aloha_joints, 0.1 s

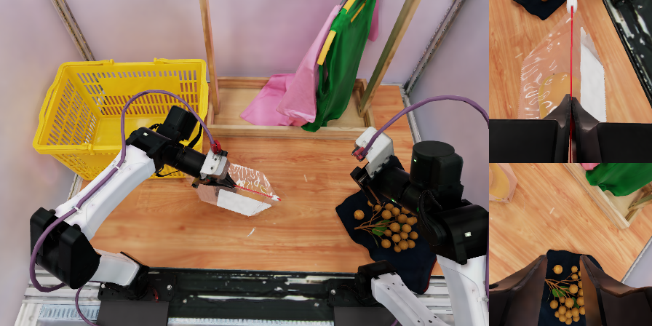R joints 15 44 76 -64 -13 -32, 188 -234 333, 73 43 -52, 65 -68 34, 35. L joints -28 80 70 -54 59 72, 205 51 232, -20 -87 -45, -93 31 -18, 2. Camera -167 0 971, 51 3 -86, 3 -100 -1
[-0.492, 1.391, 1.226, -0.939, 1.032, 1.249, 0.02, 0.257, 0.771, 1.322, -1.112, -0.230, -0.561, 0.39]

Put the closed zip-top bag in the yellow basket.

[-0.487, 1.390, 1.258, -0.963, 1.037, 1.215, 0.00, 0.257, 0.771, 1.322, -1.112, -0.230, -0.561, 0.40]
